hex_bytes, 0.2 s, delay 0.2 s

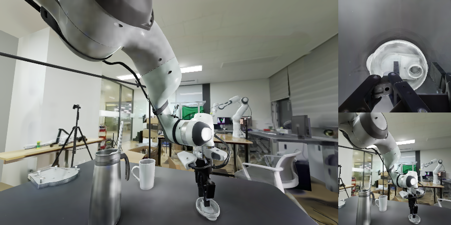R 144 314 464, -2 100 -2, -11 2 99, 47. Camera 343, 0 -8 100, 100 -1 0

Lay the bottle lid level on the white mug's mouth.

7FC7FB7FF800800800731
